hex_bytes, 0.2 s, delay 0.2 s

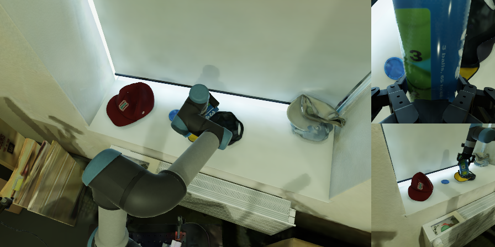R 37 1134 620, 0 99 16, 64 13 -76, 70. Camera 1293, -1 89 46, 100 2 0

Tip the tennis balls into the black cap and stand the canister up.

8438458797A976686DA36
